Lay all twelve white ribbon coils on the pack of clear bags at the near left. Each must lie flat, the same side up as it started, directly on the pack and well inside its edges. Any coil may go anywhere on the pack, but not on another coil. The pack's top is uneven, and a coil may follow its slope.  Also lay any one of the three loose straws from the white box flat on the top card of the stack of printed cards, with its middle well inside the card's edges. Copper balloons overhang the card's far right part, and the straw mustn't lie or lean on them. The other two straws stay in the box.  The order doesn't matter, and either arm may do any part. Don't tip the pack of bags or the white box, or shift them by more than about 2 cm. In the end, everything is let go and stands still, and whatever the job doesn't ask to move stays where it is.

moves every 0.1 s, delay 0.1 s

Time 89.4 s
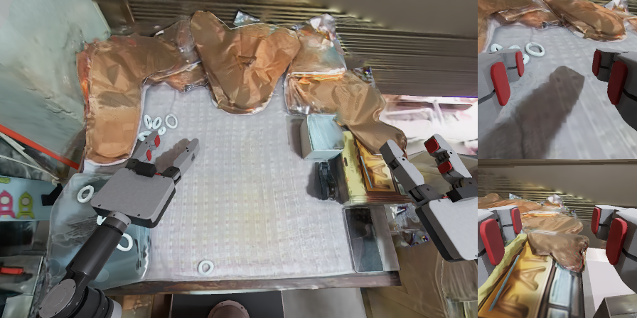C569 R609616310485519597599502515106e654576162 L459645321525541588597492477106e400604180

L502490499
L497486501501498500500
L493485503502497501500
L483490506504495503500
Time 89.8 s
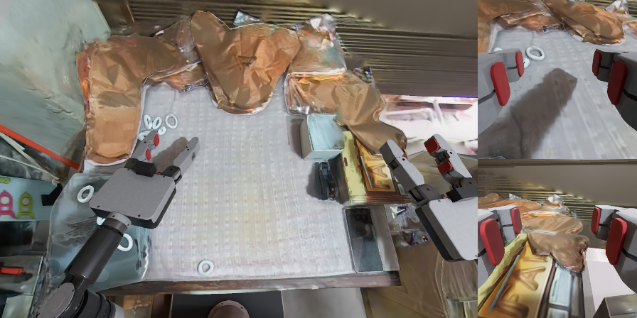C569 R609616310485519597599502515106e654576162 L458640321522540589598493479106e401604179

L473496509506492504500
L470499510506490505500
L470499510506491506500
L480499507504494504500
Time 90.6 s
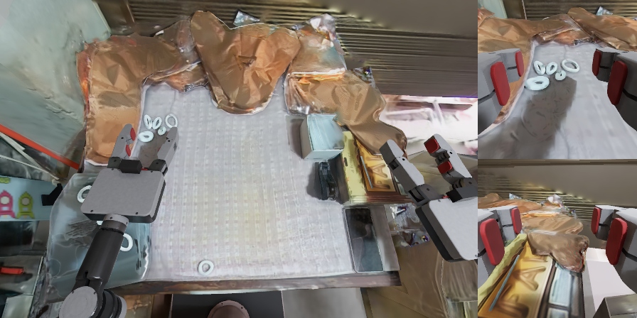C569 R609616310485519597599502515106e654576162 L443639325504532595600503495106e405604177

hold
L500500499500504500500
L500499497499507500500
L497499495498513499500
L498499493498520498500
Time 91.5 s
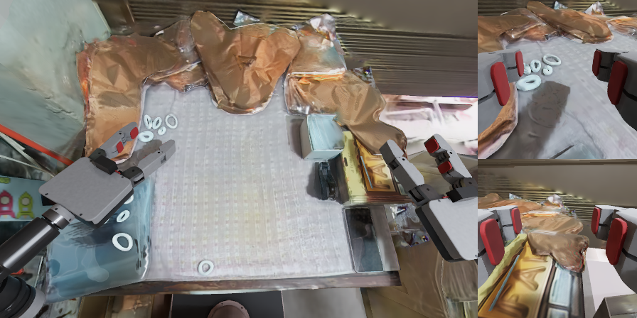C569 R609616310485519597599502515106e654576162 L444639319552537577584496446106e368591186

L493497495495525501500
L492496497496522501500
L496497498498515501500
L497495502499508501500
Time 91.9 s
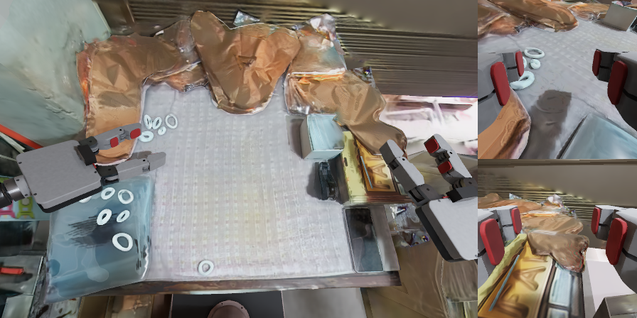C569 R609616310485519597599502515106e654576162 L441637317573541555563493423106e359577202

L500498500499504500500
hold
hold
hold
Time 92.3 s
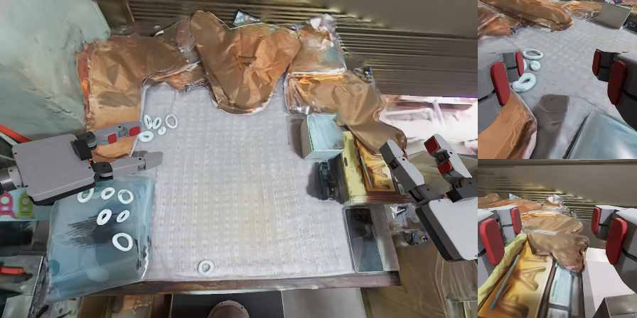C569 R609616310485519597599502515106e654576162 L441638316574542552560492420106e360574207

hold
L500507500
L501514499
L501515499
L501513500
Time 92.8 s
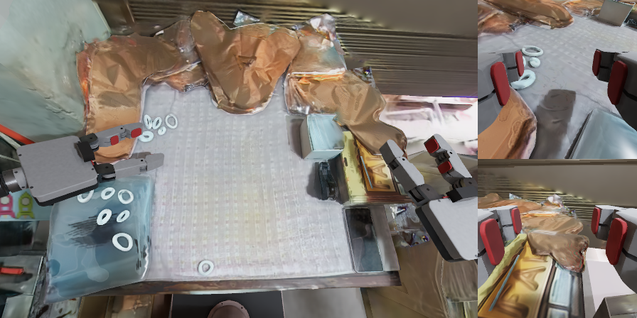C569 R609616310485519597599502515106e654576162 L441642317574542552560492420106e362575208

L501510500
L501508500
L502505495
L504502490
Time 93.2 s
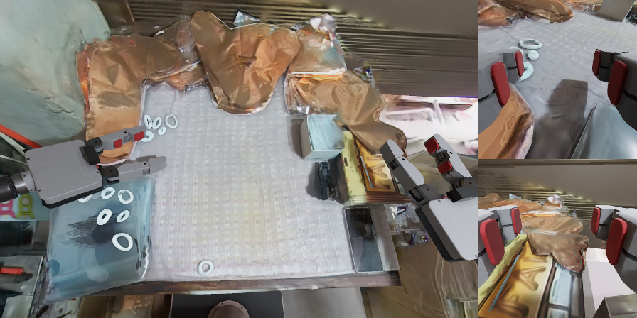C569 R609616310485519597599502515106e654576162 L442644316575542552559492420106e364577207

L505501487
L505502486
L505502484
L505501484
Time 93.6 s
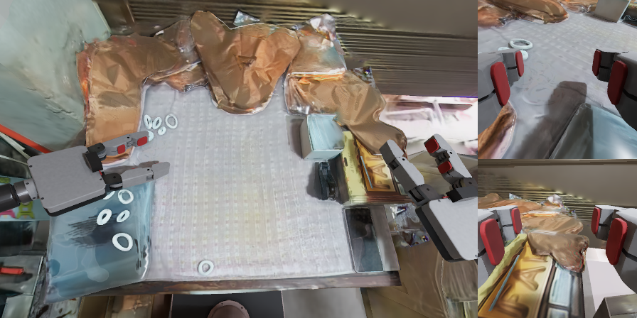C569 R609616310485519597599502515106e654576162 L445645310575542551559492420106e361579202

L506501485
L506501485
L505502486
L504502487
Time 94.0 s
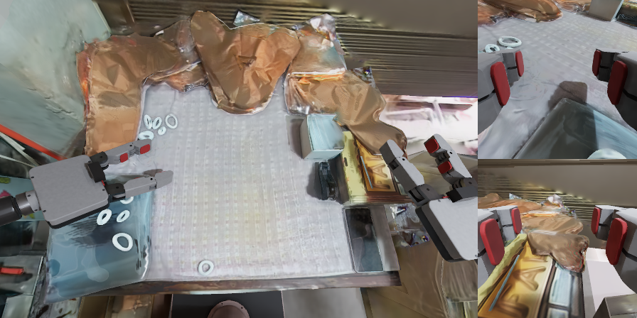C569 R609616310485519597599502515106e654576162 L448645304575542551559492420106e358580197

L502494492
L500487497
L495486507502500500500
L490487516504500500500
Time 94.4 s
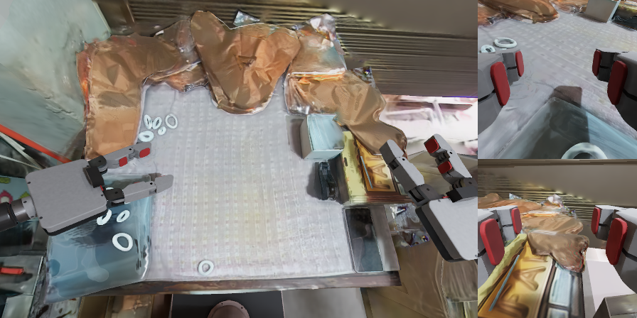C569 R609616310485519597599502515106e654576162 L448641303575542551559492420106e356579196

L484491528507500501500
L479495536509500502500
L484496529507499501500
L490496519504499500500
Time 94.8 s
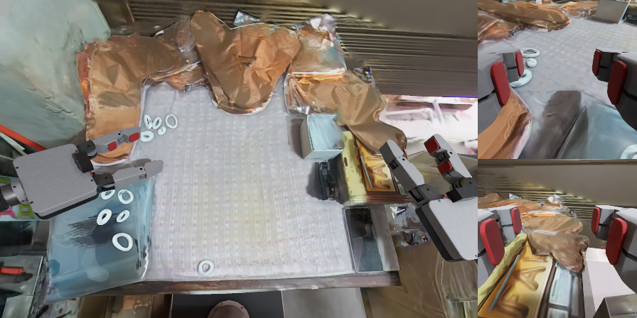C569 R609616310485519597599502515106e654576162 L439639315573538556560503420106e359579200

L496499508
L499499503
hold
hold
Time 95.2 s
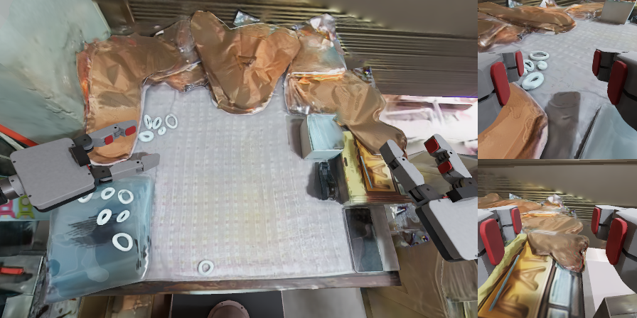C569 R609616310485519597599502515106e654576162 L438639317573537557560504420106e361579202

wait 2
L502500501499497500500
L503500502498493500500
L507499503497486500500
L509499506495479500500
